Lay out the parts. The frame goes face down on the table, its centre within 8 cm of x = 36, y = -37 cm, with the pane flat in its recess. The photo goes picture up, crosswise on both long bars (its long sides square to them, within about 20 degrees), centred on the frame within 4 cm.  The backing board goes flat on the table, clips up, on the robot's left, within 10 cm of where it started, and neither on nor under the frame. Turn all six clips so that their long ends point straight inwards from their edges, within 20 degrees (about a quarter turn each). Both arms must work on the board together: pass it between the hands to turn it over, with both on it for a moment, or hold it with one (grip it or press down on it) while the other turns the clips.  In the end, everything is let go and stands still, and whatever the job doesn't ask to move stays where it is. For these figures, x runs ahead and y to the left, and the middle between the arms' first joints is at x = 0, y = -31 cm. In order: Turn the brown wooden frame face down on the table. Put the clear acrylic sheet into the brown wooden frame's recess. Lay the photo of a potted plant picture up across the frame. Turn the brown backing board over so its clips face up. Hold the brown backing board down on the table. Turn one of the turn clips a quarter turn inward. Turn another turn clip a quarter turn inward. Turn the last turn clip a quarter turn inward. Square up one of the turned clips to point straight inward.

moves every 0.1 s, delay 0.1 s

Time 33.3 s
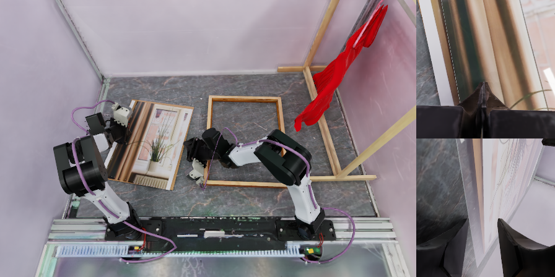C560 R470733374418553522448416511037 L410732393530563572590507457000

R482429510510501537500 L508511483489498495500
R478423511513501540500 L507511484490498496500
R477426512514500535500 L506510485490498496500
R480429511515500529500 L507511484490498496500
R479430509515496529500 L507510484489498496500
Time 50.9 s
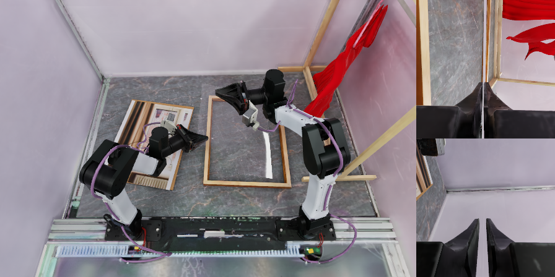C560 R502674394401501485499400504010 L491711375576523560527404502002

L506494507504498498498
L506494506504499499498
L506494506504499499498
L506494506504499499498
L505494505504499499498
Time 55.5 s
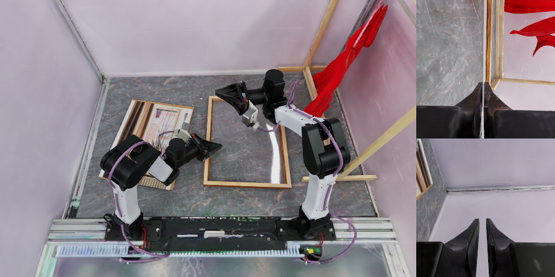C560 R502674394401501486499400504010 L504718369576521561526403500002

hold
hold
hold
hold
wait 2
L500502499
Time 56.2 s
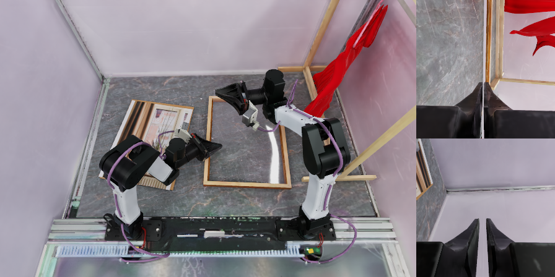C560 R502674394401501486499400504010 L504717369576521561526404501002

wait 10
L500501499500500500514
L500501499500500500512
L500501499500500500511
hold
hold
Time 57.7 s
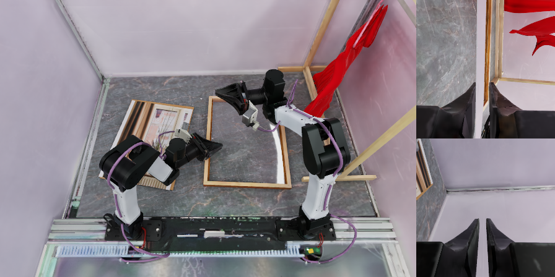C560 R502674394401501486499400504010 L505717369576521561526403501014

hold
L499502500500499508520
L499503500501499516520
L500502501502498523529
L502496504505498527514
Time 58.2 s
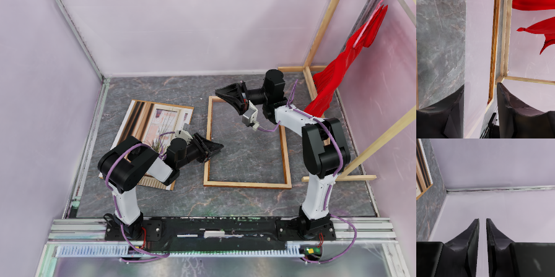C560 R502674394401501486499400504010 L505719367575528560532405503035

L502499507505498530518
L499510507504497533509
L494520506502497535508
L489524504502497535500
L487520505503497535500
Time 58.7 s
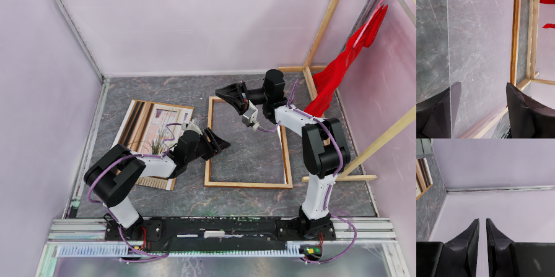C560 R502674394401501486499400504010 L509719367565546560558419499056

L486515506504497534500
L483509506504497527500
L479506507503497520500
L474505507503497514500
L473500508503497509500
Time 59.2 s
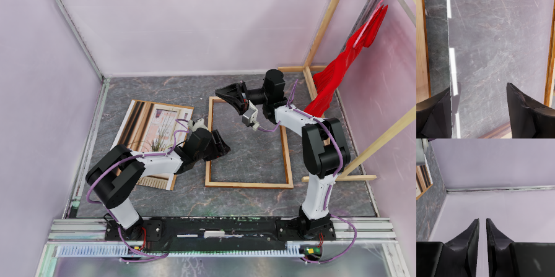C560 R502674394401501486499400504010 L508725366550563560580440497056

L473496509504498506500
L471495509504497504500
L470497508503498503500
L472498506503498502500
L476497506
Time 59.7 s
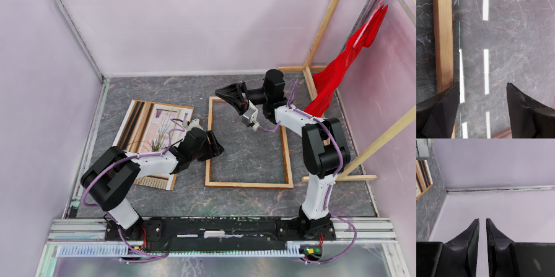C560 R502674394401501486499400504010 L502725367547564561582442498056

L477495505503499501500
L482496506503499502500
L488496505503499502500
L501497504503499502500
L511499503
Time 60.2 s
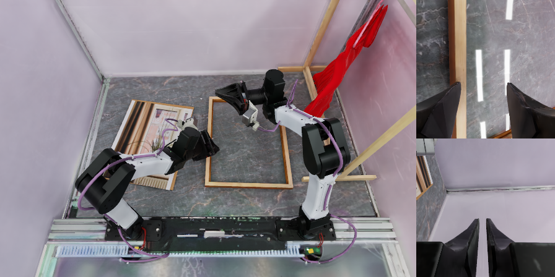C560 R502674394401501486499400504010 L498725368547563561581441498056

L518502504
L523505505
L520506509502497501500
L510505510502495501500
L505503512502495500500
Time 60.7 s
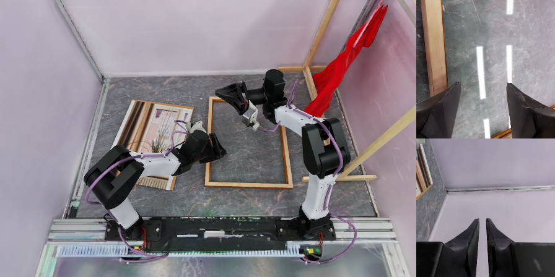C560 R502674394401501486499400504010 L505727365549564559582442495056

L504501513503495500500
L505503512503495500500
L506504511503496501500
L504506509502496501500
L502509508502496502500
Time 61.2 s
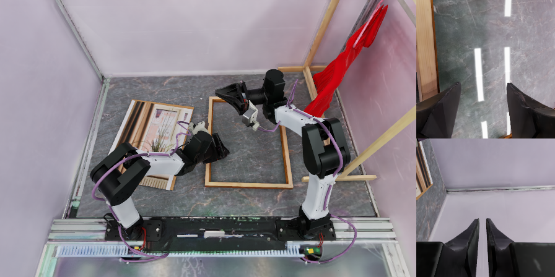C560 R502674394401501486499400504010 L508728367550562560580441495056

L499512507501496503500
L497512506500496504500
L495513505499496504500
L493513504499496505500
L492513503498496505500
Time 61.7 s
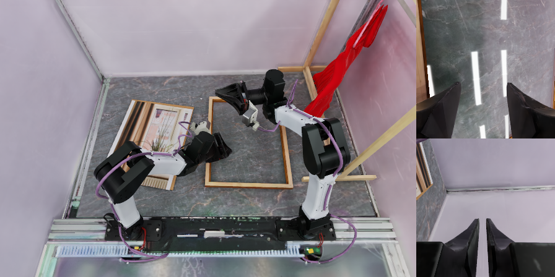C560 R502674394401501486499400504010 L510728368551559562579439494056

L492513503498496506500
L492513503498496506500
L492513502498497506500
L491513500498498505500
L491512498498499505500
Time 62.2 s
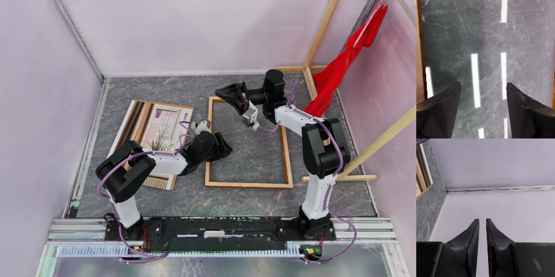C560 R502674394401501486499400504010 L511728369550559564579439495056

L491512498498499505500
L491512498498499505500
L491497498498499505500
L491482497498499505500
L491473497498499505500
L490459497499499503500
L494443499
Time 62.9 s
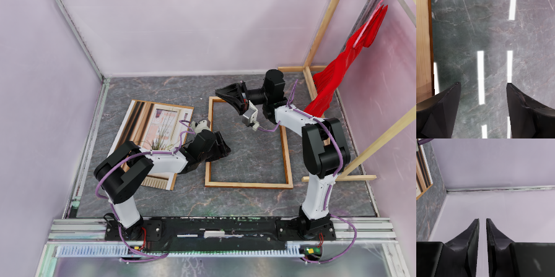C560 R502674394401501486499400504010 L508728368545565561583444499056

L499429503504501496500
L502437505505501495500
R497503499500500499500 L490453515505499497500
R495506497500501498500 L478471523505498500500
R493508496500502497500 L468478531505496502500
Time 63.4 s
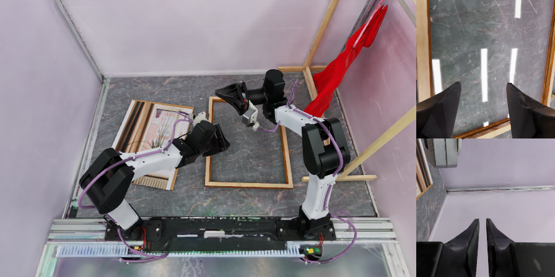C560 R502675394401501486498400504010 L506716368542567561584446500056

R494506496499502497500 L477475528506498499500
R490508493500502496508 L480471527507499498500
R486509489500503495508 L480469527508500498500
R483511485501503494506 L473469532508499499500
R486506486501502495500 L479469528508500498500
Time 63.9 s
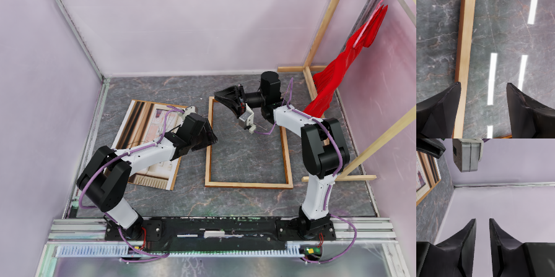C560 R500681395401505490494400506018 L494718376532571563588453508056

R487503487503503495506 L479468527508500498495
R488503488503504495506 L478470525508501498495
R486505486503504494500 L471470528508500499500
R487501487503503496500 L478470524508500498500
R487501487503503495505 L477470523508501499500
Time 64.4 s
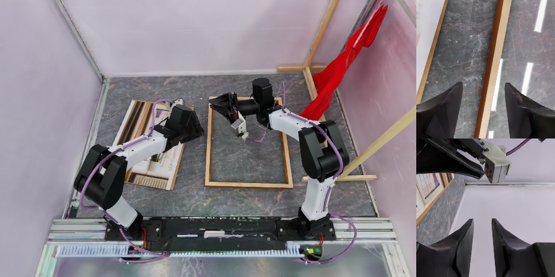C560 R495687392401513493487401507024 L481717385524572565590458513052

R487502488504503495505 L476471522508501499500
R486504487504504494500 L468472525508500500500
R488500488503502496500 L474472523508500499500
R488501488503503496506 L474472522508501499495
R488501488503503496506 L475473520508501500495
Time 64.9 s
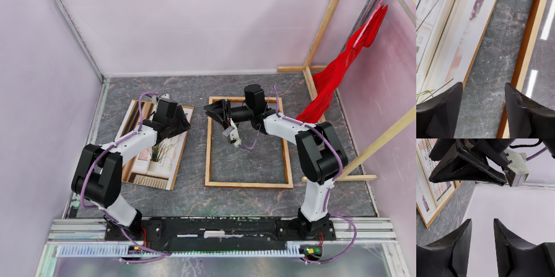C560 R491693389402520497480402507029 L468717391517573566591462519052

R486503487504504495500 L467475522508501500500
R487498488504502497500 L474475520508500499500
R487497489504503497506 L472476519508501500500
R488498490504504496506 L472477518507501500500
R486501488504504495500 L465478519507501501500
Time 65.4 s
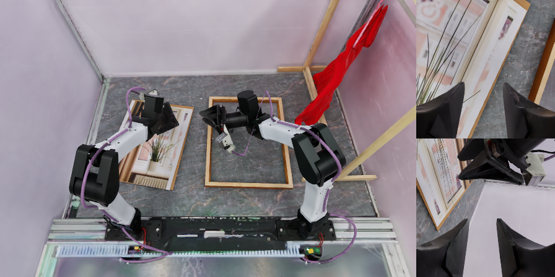C560 R487700386404528502473404509039 L456716395511574566591466522047

R488497489504503497500 L472478518507500500500
R488497489505503497505 L471481516507501501500
R488498491504504497505 L472483514507502501500
R486500490505504496500 L464485514506501502500
R487494491505502498500 L470484514507500501495
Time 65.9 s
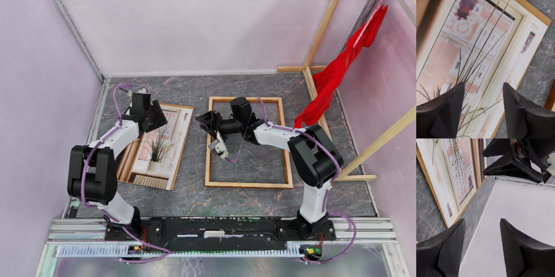C560 R484705383406534506466406510044 L443716397506575566591469527047

R487496491505503498506 L469486512506500501493
R487499492504504497506 L470486512506501501495
R485503490504504496505 L462487511506501502500
R486499491504502498500 L469486511507501502500
R487502492503503498505 L469485510507501502500
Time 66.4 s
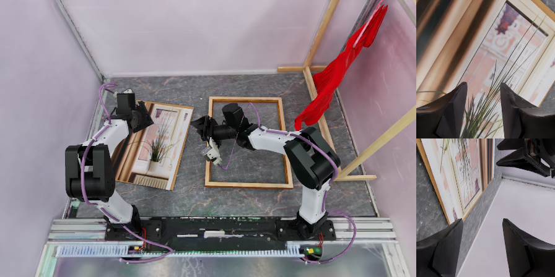C560 R479708380409540510460409508050 L428719398499577564591474533041

R487506493502504497505 L470485509507502502500
R485510492502505496500 L462488508507501502500
R485507492502503497500 L468487508507501502500
R486513494501503498500 L467488507507501502495
R488516496500504499500 L469489506507502502500
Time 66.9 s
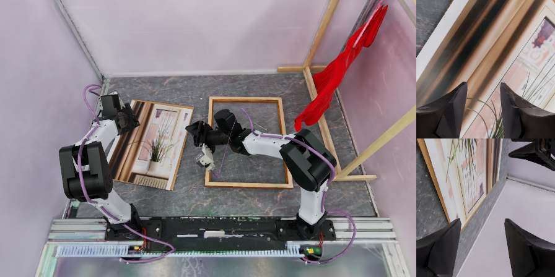C560 R475712377412546514455411507055 L414720397492577563590478538041

R487518496500504499500 L465490505507501502500
R487514495 L468490505507501502500
R487510495 L473489505507502503500
R488507498501501503500 L480487506508503502500
R489507498501501503500 L482487507508503502500
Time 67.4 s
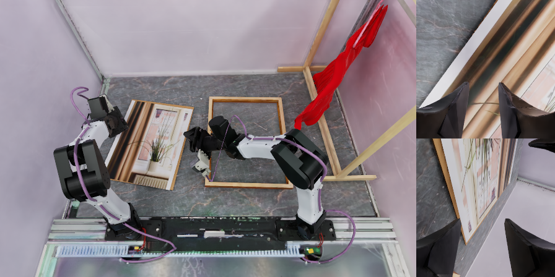C560 R473720376415550516451413509055 L403722394488579561589481542037

R489507497501500503500 L481488506508502502500
R489504496501500504500 L484488507508503502500
R490501496501500504500 L487488508508503501500
R490499497501500504500 L489488508508503501500
R490499497500500504500 L489488508508503501500
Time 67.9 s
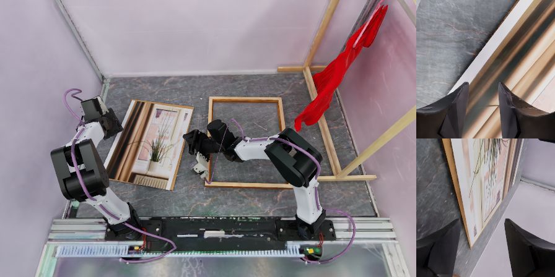C560 R472724375415550517451413509055 L397723393486579560588482543037

R490500497500500504500 L489487509508503501500
R490500496500500504500 L489487509508503501500
R491498496500500503500 L492487510508503501500
R492496496500500503500 L495485511509503501500
R492494496500500503500 L497484512509503501500
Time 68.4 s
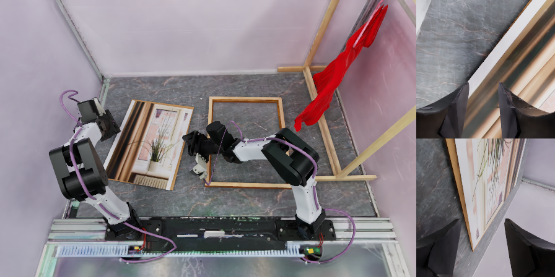C560 R471726375415550517451413509055 L394724392486580559588483544037

R493494497500500503500 L497483512509503501500
R493494497500499504500 L497484512509503501500
R492494497500499504500 L497484512509503501500
R493495497500499503500 L497484511509503501500
R495497497 L498486508507502501500
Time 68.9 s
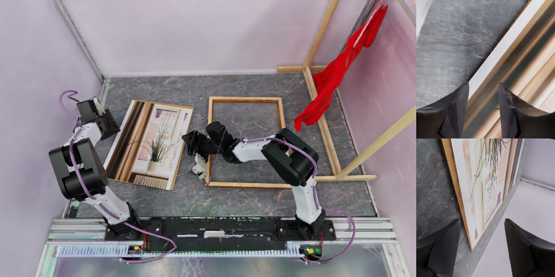C560 R470726375414549517452413509055 L394724393486578561589482543037

R497498498 L499489505505502501500
R499498500 L500491502503501501500
R500499500 L500493500
L500495499
L500498498
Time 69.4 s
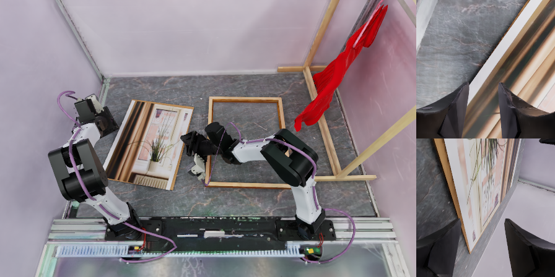C560 R469725375414548517453412509055 L393721395487574566590481540037

L500502498
L500504498
L500504498
L500504498
L500504498
L500504498
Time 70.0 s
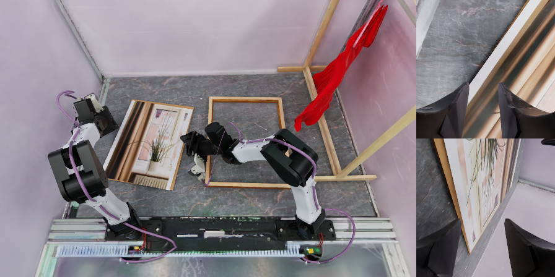C560 R469725374414547517453412509055 L393719395487574566590481540037

L500504498
L500503498
L500503498
L500503499
L500503499
L500502499
L500502499
R500506501 L500513499
R500511501 L500523499
R500513501 L500527500
R500515501 L499526503
R500512501 L497519506
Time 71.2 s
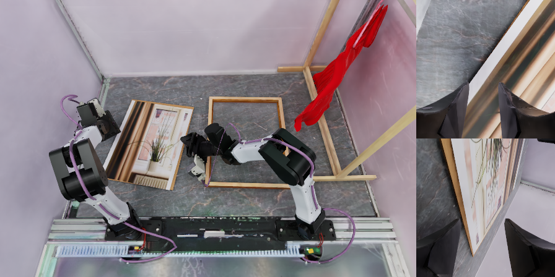C560 R469728374414548516453412509055 L394726393487576563589481541037

R500510501 L497513508504500501500
R501507500 L497508509504500501500
R501506500 L497507508503500501500
R501506500 L497508507
R501507500 L498509506
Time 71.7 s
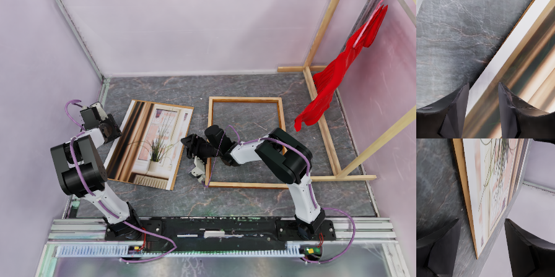C560 R469730375414548516453412509055 L394731393487576564589481540037

R501508500 L498510505
R502509499 L498510504
R502509499 L498509505
R502508499 L498506505
R502506500 L498505504
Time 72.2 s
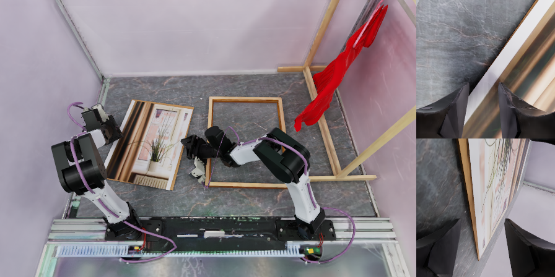C560 R468732375413547516454412509055 L394734393487575564590481540037

R502506499 L499505503
R502506499 L499505502
R502506499 L499505502
R502506499 L499505502
R502505499 L499505501
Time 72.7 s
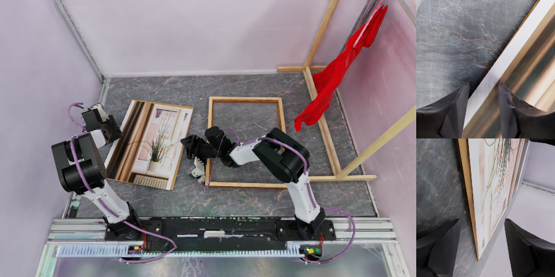C560 R468732375413547517454412508055 L394734394487574566590481540037

R502505499 L500505500
R502505499 L501505498
R502505499 L501505497
R502505499 L501505496
R502505499 L501505496
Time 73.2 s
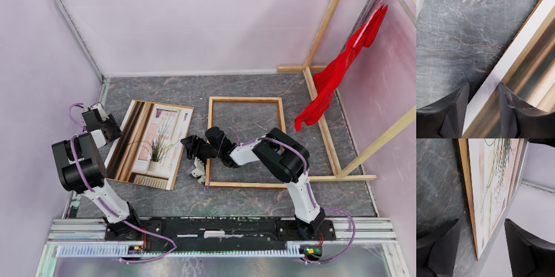C560 R468732375413546517455411508055 L393734395486573567590481540037

R502505499 L501504496
R502505499 L501504496
R502505499 L501505496
R502505499 L501505496
R502505499 L501504496
R502505499 L501504496
R502504499 L501504496
R502504499 L501504496
R502504499 L501504496
R502504499 L501504496
R501504499 L501504496
R502504499 L501504496
R502504499 L501504496
R499503500 L501503496498500499472
R497502500 L501502495498500499472
R496502501 L504502494498499500479
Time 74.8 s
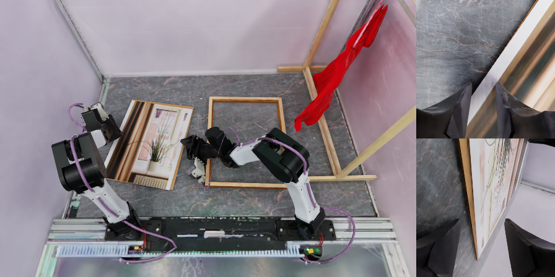C560 R468732375413546517455411507055 L393733396487572568590479539020

R495502502 L509505491496499499500
R495501502 L517505488496500499500
R495501502 L522505485496499499500
R495500502 L522505485495500499500
R495500502 L526505484494500498500
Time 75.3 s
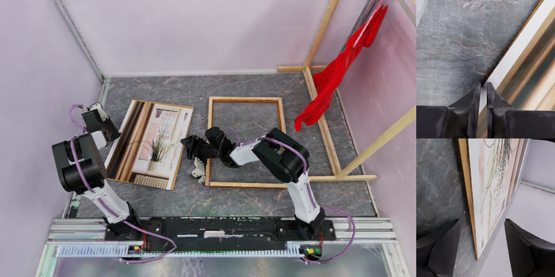C560 R468732375413546517455411507054 L393733396485571569590481540009

R495500502 L528506485494501497500
R495500502 L530506485495501496500
R495500502 L528506486495502496500
R495500502 L526506486495502495500
R495500502 L525506487495501495500
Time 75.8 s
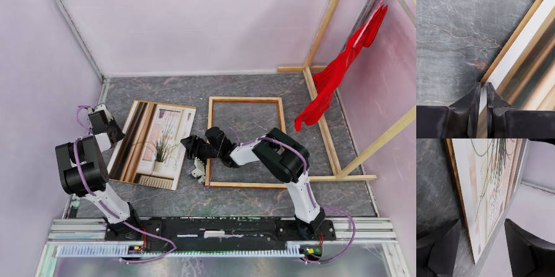C560 R468732375413546517455411507054 L397733394482571569590482541009

R495500502 L526506486495502495500
R495500502 L528506486494502495500
R495500502 L528506486494502495500
R495500502 L525506487494502495500
R495500502 L523506487495502495500
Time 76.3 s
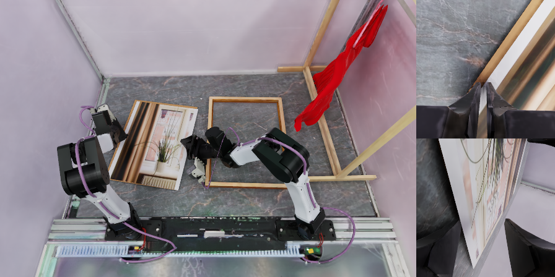C560 R468732375413546517455411507054 L400733394482571569589482541008

R495500502 L520506487495502495500
R495500502 L519506487495502495500
R495500502 L519506487494503496500
R495500502 L519506487494503496500
R495500502 L519505487494503496500
R495500502 L519506487494503496500
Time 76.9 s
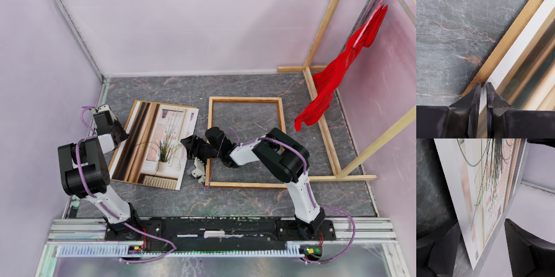C560 R468732375413546517455411507054 L401733394482570569589482542008

R495500502 L519506487494503495500
R497500501 L510505491495503495500
R499500501500500498500 L503505495495503495500
L502505496495503495500
L508505496495504495500
L511505495495503497500
L515505493495503498500
L518505492495502498500
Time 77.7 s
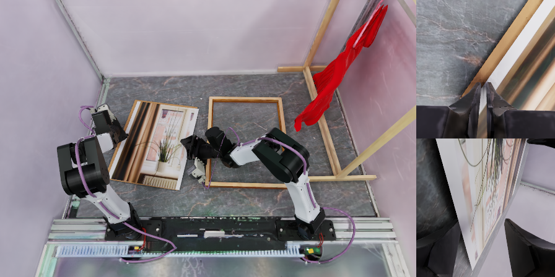C560 R468732375413546517454411506054 L400733394484571568589481542008

L519505491495502498500
L522505490495502498500
L524505489495502497500
L527505488496503496500
L527505488496503496500
L524505488496503495500
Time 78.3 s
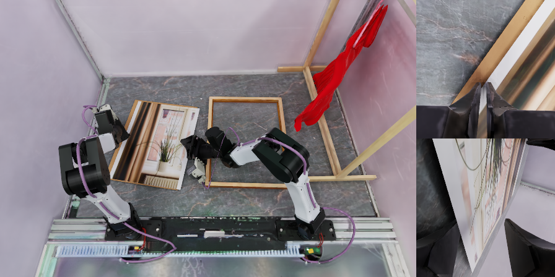C560 R468732375413546517454411506054 L402733394482571568589483542008

L521505489495503495500
L519505489495503495500
L519506489495503495500
L519505489495503495500
L517505489495503496500
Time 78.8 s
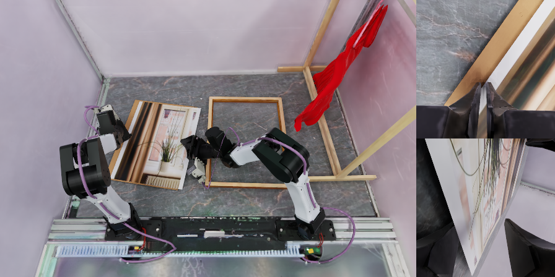C560 R468732375413546517454411506054 L404733394482571568589482542008

L515506489495503496500
L513505490496502496500
L510505491496502497500
L509505492496502497500
L508505493497502498500
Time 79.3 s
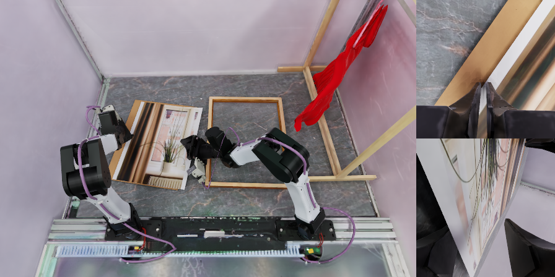C560 R468732375413546517454411506054 L406733393484572567589481541008

L506504494497502498500
L506504494497502498500
R504498500499500501500 L506504494497502498500
R510496498500499504500 L506504494497502498500
R512493498500499504488 L506504494497502498500
R511490496499499503488 L506504494497502498500
R507485499499500504477 L506504494497502498500
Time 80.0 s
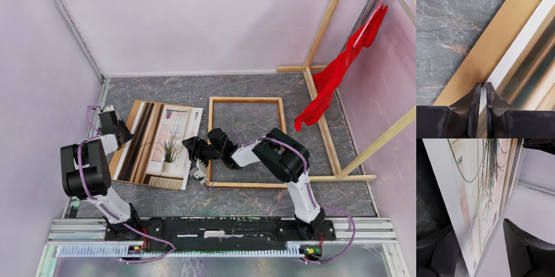C560 R470733374412544516456410505047 L406733393484572567589481541008

R504479500500500506485 L506504494497502498500
R498478502501500509486 L506504494497501498500
R491476504503500512495 L506504494497502498500
R487476505504499513493 L506489496497502498491
R484476506505499514495 L506474498497502498491
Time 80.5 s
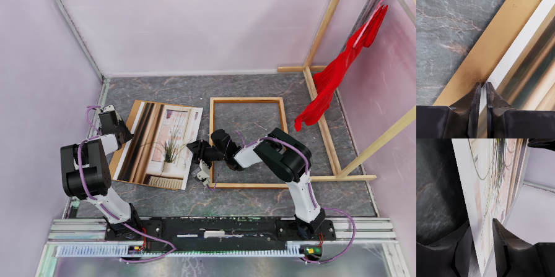C560 R472734373411543515458410510024 L406733393484572567589481541005

R485476507506499513500 L506471499498501498495
R487478506506499511479 L499458503
R489481505504499510480 L490443512505500501500
R491483505504500509488 L484431518509499502500
R493488504501501506500 L480436515509501504500
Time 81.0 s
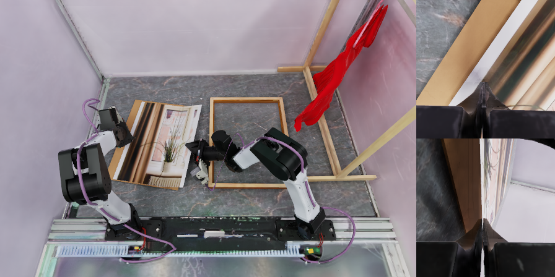C560 R470732374408535516465406505002 L410730387490581557589482541000

R494486504501501505500 L477450504505502504500
R497471503501501504500 L477466495501503505500
R499456503501502504499 L477472493499504505500
R500451503501502504499 L480471500502504506500
R505439503502504507499 L480467503504505506500
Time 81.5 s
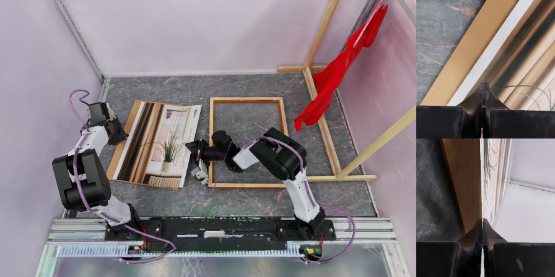C560 R470731373408535516465406506002 L407723381492586550590484541000

R509430505505505511499 L479466504505505507500
R509426507507506513499 L478466506506505507500
R513419508510507517499 L477466506506504507500
R508427511510507517499 L480467511508503507500
R514425511511508519499 L480468510508503507500
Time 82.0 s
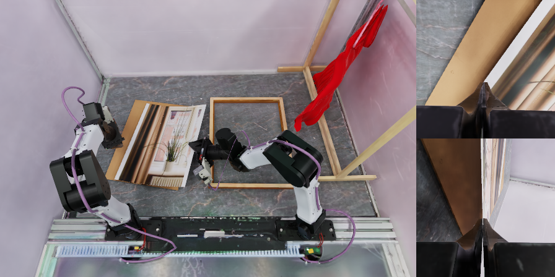C560 R476722370408536517466407512002 L405722375495591541591488538000

R516418512513509522499 L479469509507504507500
R512421511514507521499 L479468512508503507500
R504423513515505520499 L480468516510502507500
R496430514515504518499 L482470519512502507500
R496438512513503516499 L483472520512501506500
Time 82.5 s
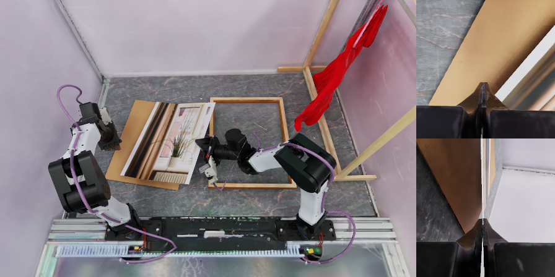C560 R480716370407530522473405513002 L404722372496593537593489536000

R507430510514507518499 L480471515510502507500
R517420509515510522499 L478471509507503507500
R516421509516510521499 L480473509507503506500
R509422512516508520499 L485479508506502505500
R505424512516507520499 L488483506505502504500
